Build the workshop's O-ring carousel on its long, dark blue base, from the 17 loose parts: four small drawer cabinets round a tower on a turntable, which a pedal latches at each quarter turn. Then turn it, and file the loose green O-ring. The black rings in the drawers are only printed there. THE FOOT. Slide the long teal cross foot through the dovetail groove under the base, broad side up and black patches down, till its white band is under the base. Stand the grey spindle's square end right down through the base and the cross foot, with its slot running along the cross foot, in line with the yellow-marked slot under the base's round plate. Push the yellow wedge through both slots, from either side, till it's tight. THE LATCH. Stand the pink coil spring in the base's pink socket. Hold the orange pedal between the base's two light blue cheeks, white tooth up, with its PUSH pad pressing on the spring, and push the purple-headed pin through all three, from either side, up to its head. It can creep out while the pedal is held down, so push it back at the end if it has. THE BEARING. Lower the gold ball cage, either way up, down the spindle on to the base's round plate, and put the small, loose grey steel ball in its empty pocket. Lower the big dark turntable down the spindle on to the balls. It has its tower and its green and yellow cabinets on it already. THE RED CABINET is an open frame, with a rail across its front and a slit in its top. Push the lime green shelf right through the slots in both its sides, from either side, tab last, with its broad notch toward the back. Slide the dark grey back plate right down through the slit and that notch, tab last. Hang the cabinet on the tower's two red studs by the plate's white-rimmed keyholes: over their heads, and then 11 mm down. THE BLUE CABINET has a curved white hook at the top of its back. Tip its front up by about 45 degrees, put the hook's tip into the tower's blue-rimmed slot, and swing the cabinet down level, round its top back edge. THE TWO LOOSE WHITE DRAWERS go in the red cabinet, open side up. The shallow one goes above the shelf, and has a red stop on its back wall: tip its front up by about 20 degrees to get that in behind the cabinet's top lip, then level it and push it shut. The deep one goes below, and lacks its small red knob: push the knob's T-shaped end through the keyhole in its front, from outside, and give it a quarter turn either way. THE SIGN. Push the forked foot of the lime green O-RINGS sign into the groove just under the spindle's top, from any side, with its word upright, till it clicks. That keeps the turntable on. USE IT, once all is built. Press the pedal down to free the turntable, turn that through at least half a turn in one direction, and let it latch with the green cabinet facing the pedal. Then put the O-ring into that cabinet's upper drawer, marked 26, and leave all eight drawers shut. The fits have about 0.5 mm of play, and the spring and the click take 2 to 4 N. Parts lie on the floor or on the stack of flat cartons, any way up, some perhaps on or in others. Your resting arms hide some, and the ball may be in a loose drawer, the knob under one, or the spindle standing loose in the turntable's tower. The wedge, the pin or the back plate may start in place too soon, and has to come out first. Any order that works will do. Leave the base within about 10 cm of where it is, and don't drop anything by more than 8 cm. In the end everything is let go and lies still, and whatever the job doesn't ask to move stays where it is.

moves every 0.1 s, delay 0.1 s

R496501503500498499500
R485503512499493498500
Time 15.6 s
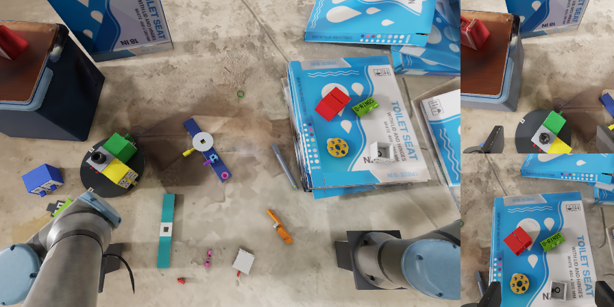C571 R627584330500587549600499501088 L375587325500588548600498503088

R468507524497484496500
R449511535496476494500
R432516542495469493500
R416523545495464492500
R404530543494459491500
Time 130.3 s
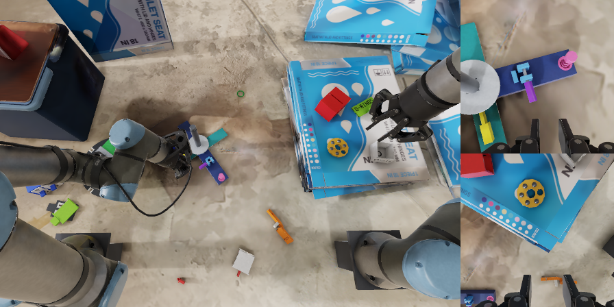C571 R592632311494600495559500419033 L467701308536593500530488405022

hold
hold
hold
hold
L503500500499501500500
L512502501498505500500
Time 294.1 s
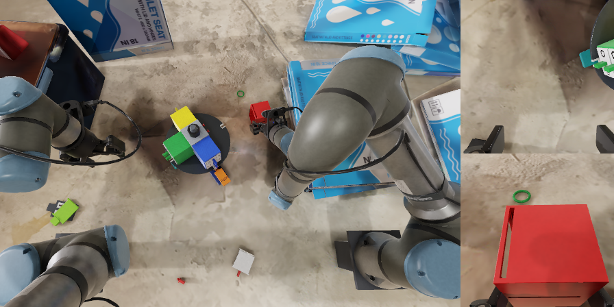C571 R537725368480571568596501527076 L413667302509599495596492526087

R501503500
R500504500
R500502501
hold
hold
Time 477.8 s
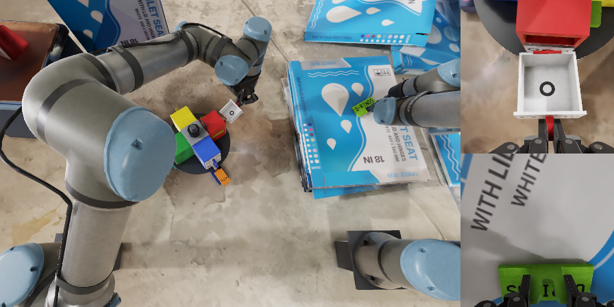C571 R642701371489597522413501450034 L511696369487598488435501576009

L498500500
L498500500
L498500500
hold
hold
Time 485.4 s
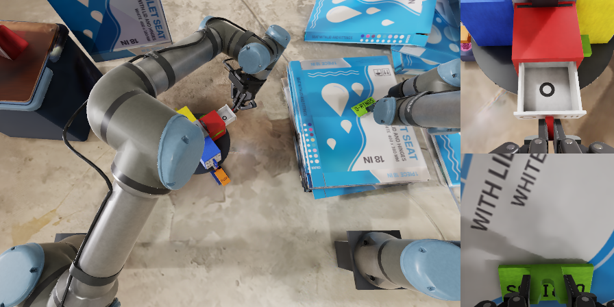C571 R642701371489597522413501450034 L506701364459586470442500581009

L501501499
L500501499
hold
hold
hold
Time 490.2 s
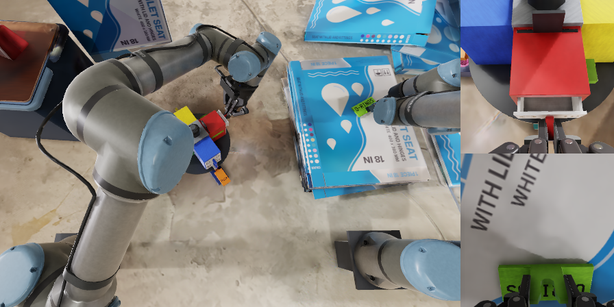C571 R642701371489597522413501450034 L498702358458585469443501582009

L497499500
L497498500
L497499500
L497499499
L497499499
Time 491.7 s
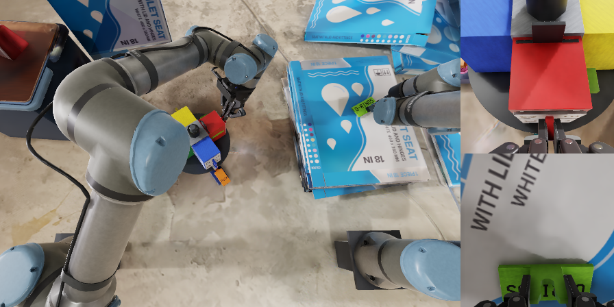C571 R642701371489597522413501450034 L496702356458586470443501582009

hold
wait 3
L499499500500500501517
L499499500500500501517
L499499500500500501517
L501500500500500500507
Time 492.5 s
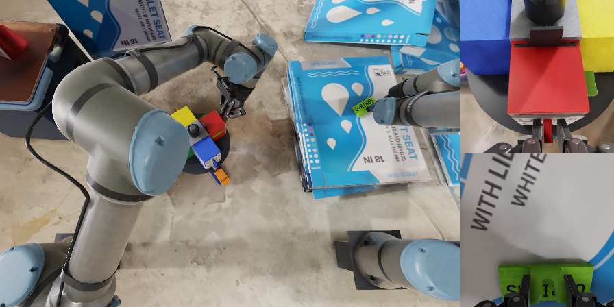C571 R642701371489597522413501450034 L495701356457585470443501582022

L510482507
L520463514
L521447514497496497500
L514444508494493494500
L505464503495494495500
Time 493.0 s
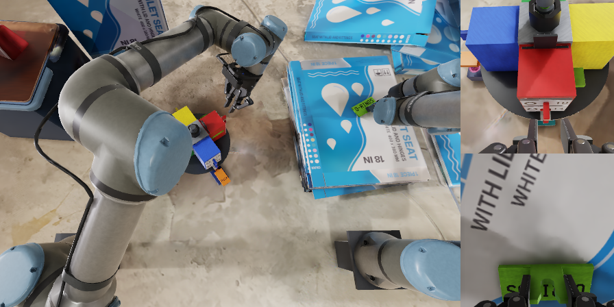C571 R642701371489597522413501450034 L501688360460585467441504580026

L502483502499498498500
hold
hold
hold
hold
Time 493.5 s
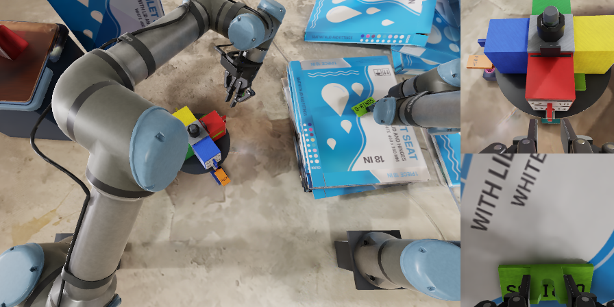C571 R642701371489597522413501450034 L502681361464586463438507578026

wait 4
L500500501499499498500
L499499502495495495500
L498497504491490490500
L497494508488485486500
L498491512486481482500
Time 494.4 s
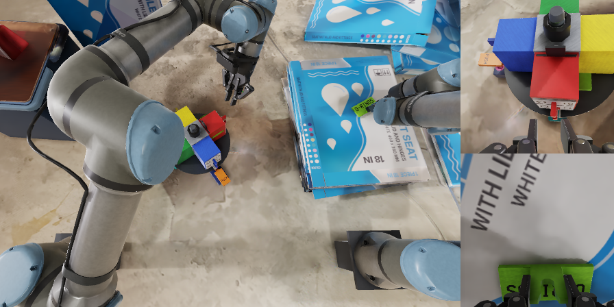C571 R642701371489597522413501450034 L502680361474585455433518572026

L500484520485478478500
L501478528485475476500
L500473536487474475500
L498469541489474476500
L495468544491476477500
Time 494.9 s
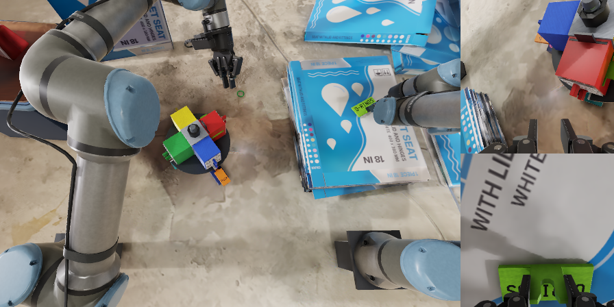C571 R642701371489597522413501450034 L502669375530572437427560533026

L493470543493479480500
L492476537495484484500
L494485525498490490500
L496494512499495496500
L498500503
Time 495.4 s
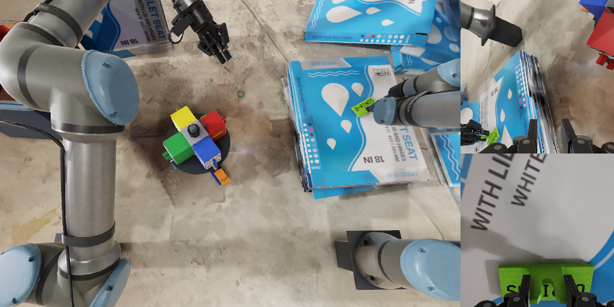C571 R642701371489597522413501450034 L499659389558557443437577513026

hold
hold
hold
R500480500
R500460500
R500463501
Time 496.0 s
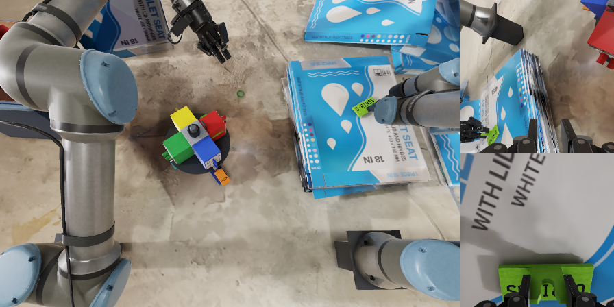C571 R642698370489597521413501450034 L499659389559557443437577512026

R500484501
hold
hold
R487498509502498501490
R452493530507494506490
R399484553513487513490
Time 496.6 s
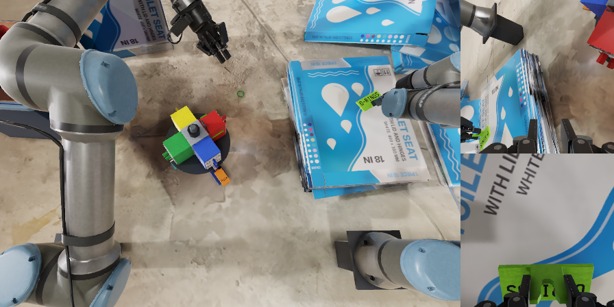C571 R639691373488597523414501449034 L499659389559557443437577512026

R347475563517481520490
R388481540511486514490
R369476528511483517490
R341468513512478521490
R359472509511480519490
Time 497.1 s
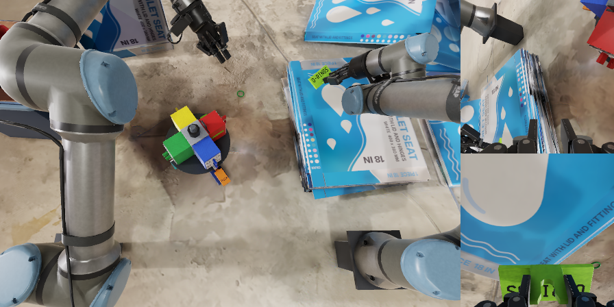C571 R573678393451580535434493425034 L499659389559557443437577512026

R369473487508481518490
R370471472506479518490
R387475473505482515490
R421482472503486511490
R450488479502491508490
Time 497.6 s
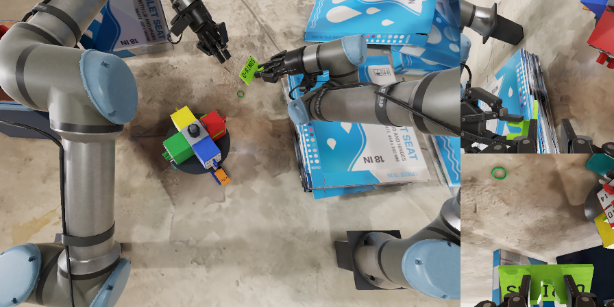C571 R523668385426562525459488410034 L499659389559557443437577512026

R458490482501492506490
R491498495
hold
hold
hold
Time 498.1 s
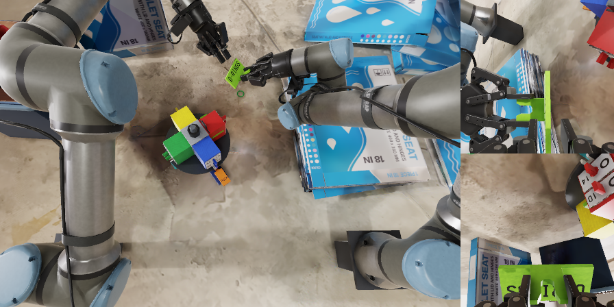C571 R512665380421558520466486407034 L499659389559557443437577512026

hold
L503503497
L506506494
L506506494
L507505494
L507505494500501500500
L507506494
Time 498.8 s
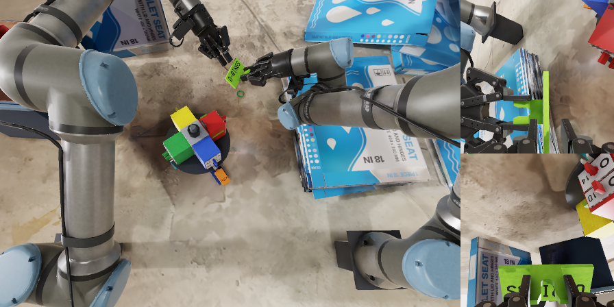C571 R512665380421558520466486407034 L501662387559557443437577512026

L506505494
L506506494
L506505494
L506504495
L505503496
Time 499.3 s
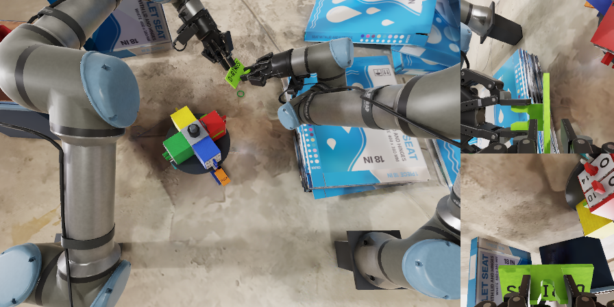C571 R512665380421558520466486407034 L503664385558557443437577512026

L505503496
L504503496
L504503496
L504502496
L504502497
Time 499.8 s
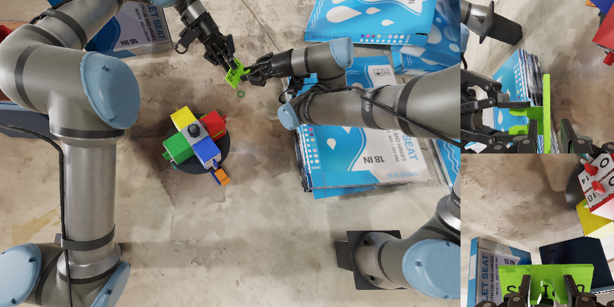C571 R512665380421558520466486407034 L505665383558557443437577512026

L503501497
L503502498
L503502497
L503502497
L502502497
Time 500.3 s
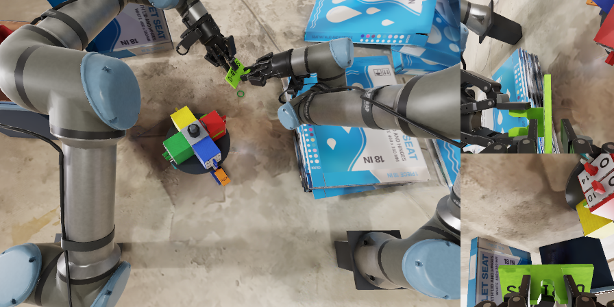C571 R512665380421558520466486407034 L505666383558557443437577512026

L503501498
L503501498
L503501497
L503502497
L503502497
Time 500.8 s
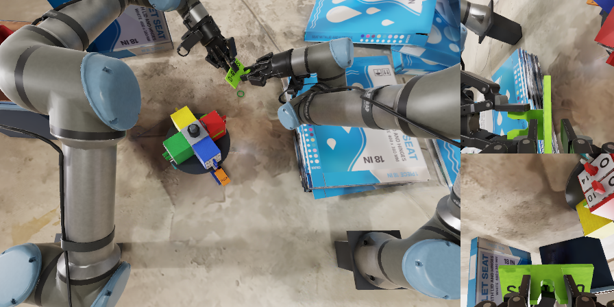C571 R512665380421558520466486407034 L506667382558557443437577512026

L503502497
L503502497
L502500498
L502500499
hold
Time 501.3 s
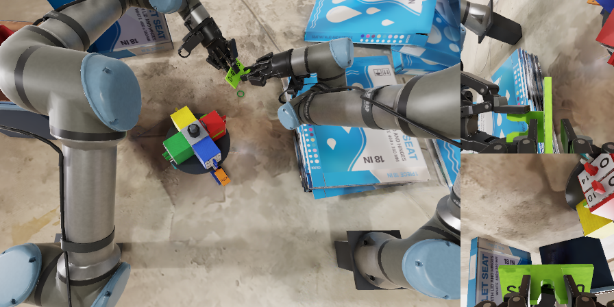C571 R512665380421558520466486407034 L507667381558557443437577512026

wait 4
L500500500500500500474
L500500500500500500474
L500500500500500500476
L500500500500500500492
L500500500500500500493
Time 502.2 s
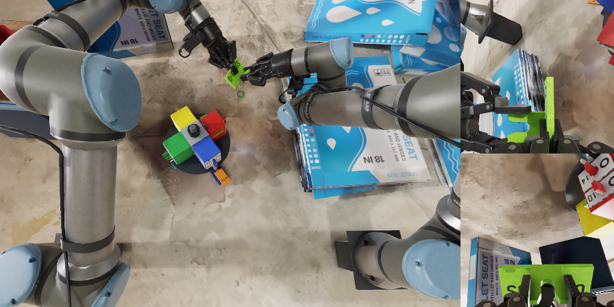C571 R512665380421558520466486407034 L507667381558557443437577513007

L500500500500500500493
R500499500500500500516 L500500500500500500493
R500499500500500500516
R500499500500500500516
R500499500500500501511
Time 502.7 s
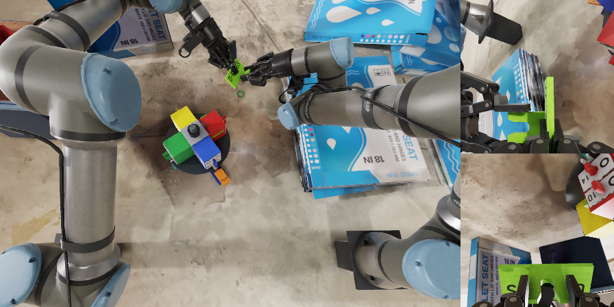C571 R512665380421558520466486407050 L507667381558557443437577513007

R514490497
R528481493
R539474491
R538472490
R524482494
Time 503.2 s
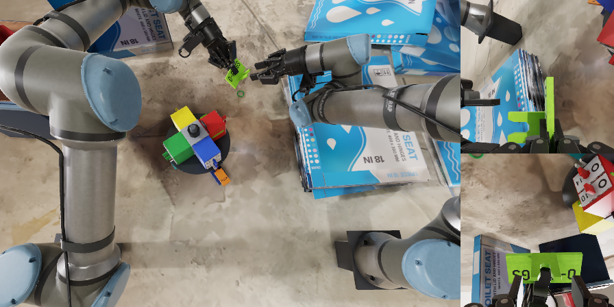C571 R522658378421557520466486407050 L507667381558557443437577513007

R511493498
R500501500
R500501500
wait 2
L483489492504505503493
L467477485509509507493
L455468479512512510493
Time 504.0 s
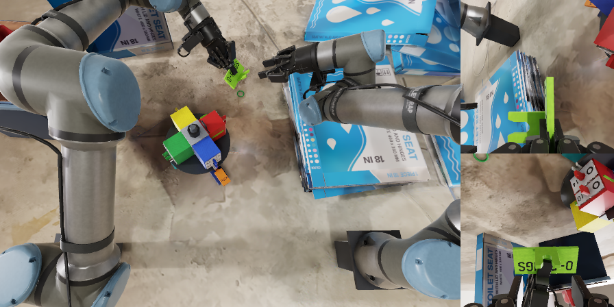C571 R526655376421557520466486407050 L502664378553562442435573519007

L455467481512512510493
L456468480512512509493
L456468480512512509493
L472480488508507506493
L487491496503503503493
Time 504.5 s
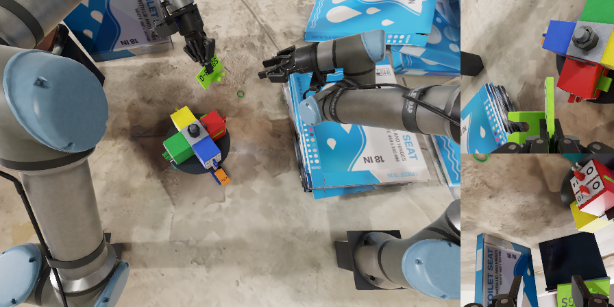C571 R526655376421557520466486407050 L483650369532579447431558544007

hold
hold
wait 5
L499503498501501501493
L495512494504504503493
L489524487507508507493
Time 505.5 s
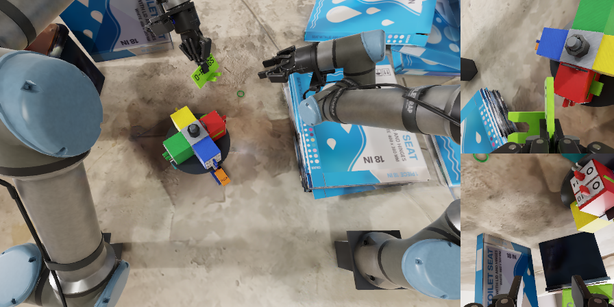C571 R526655376421557520466486407050 L482651369531579447431557544007

L483533481511511511493
L477539478514513514493
L473541476516514515493
L470539476517515516493
L469534477517514516493
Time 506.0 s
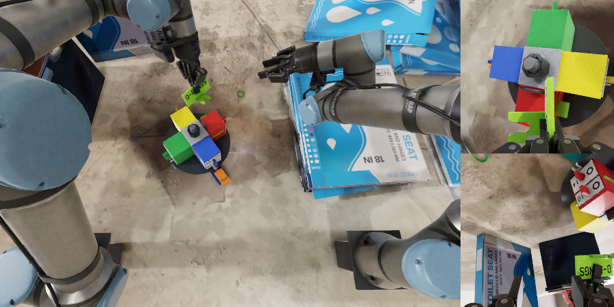C571 R526655376421557520466486407050 L471670359502593463433529568007

L470527480516512515493
L473521482514510513493
L479514486511507510493
L487507490507505506493
L495502496503502503493
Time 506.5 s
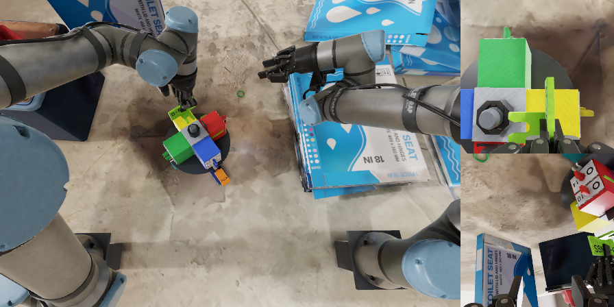C571 R526655376421557520466486407050 L460679352481597482441503580007

hold
hold
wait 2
L501500498
L501500498
L501501497
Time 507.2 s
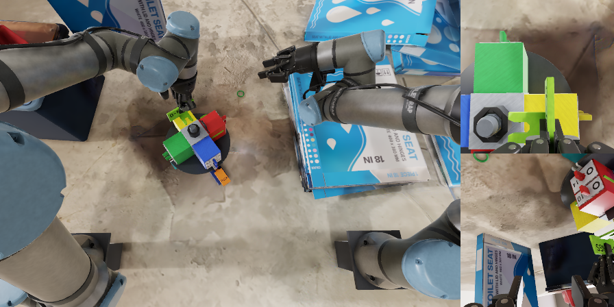C571 R526655376421557520466486407050 L459679352479596484442500581007

L502501498
L502501498
L502501498
L501501498
L501501498
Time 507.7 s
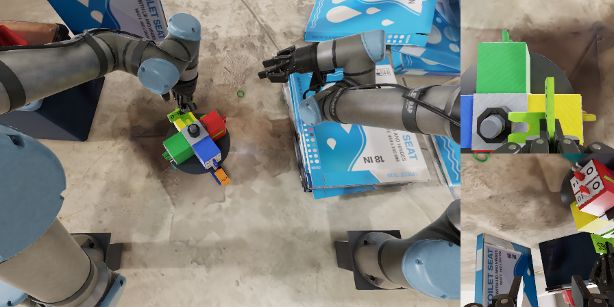C571 R526655376421557520466486407050 L460680350479596484442500581007

hold
L501501499
L501501498501500499493
L502501498
L501501498
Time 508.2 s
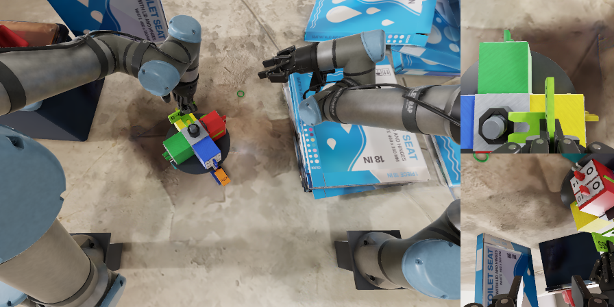C571 R526655376421557520466486407050 L461680350479597485442500581007

L501501499
L501501498
L502501498
L502502497
L501501499
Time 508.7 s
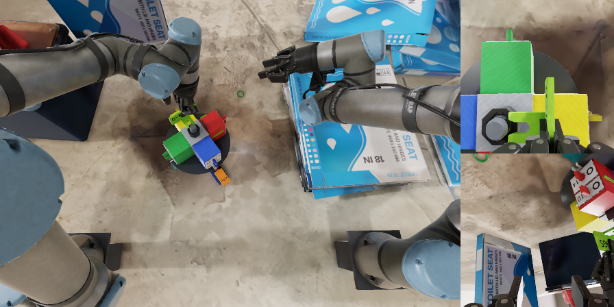C571 R526655376421557520466486407050 L461681349479597485442500581007

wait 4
L501500499
hold
L502500498
L502500497
L502500497
L501500498
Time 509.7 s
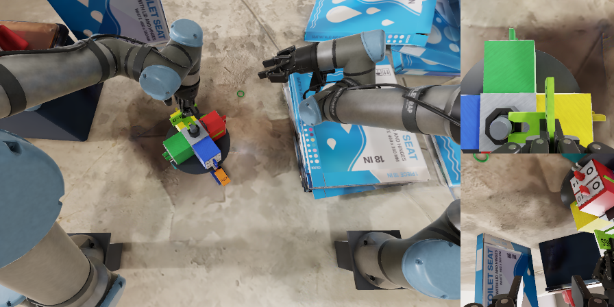C571 R526655376421557520466486407050 L462681348479597485442500581007

L501500498
L501500498
L502500498
L502500498
L502500497
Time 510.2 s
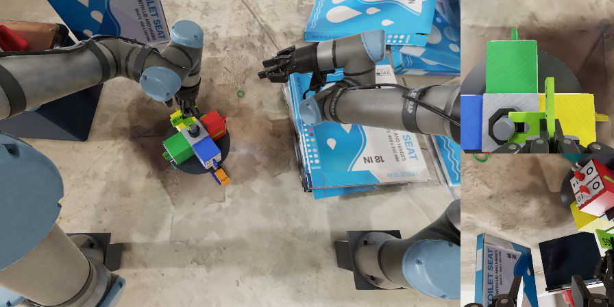C571 R526655376421557520466486407050 L462681347479597485442500581007

L501500498
L501500498
L501500498
L502500498
L502500498
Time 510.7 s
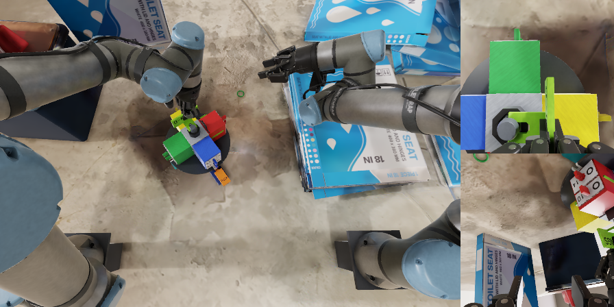C571 R526655376421557520466486407050 L463681346479597485442500581007

L502500498
L502500497
L502500497
L502500497
L501500498
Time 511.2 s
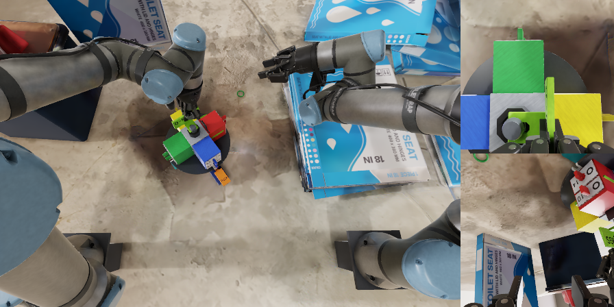C571 R526655376421557520466486407050 L464681345479597485442500581007

L501500498
L501500498
L502500498
L502500498
L502500497
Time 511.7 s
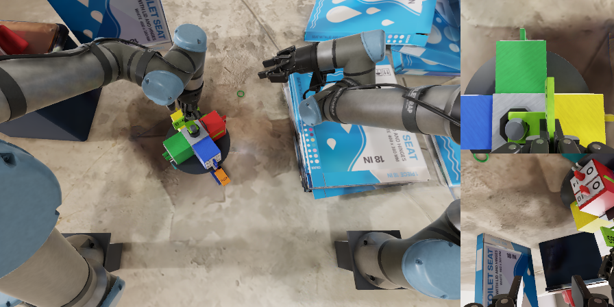C571 R526655376421557520466486407050 L464681344479597485442500581007

L502500497
L502500497
L502500497
L501500498
L501500498
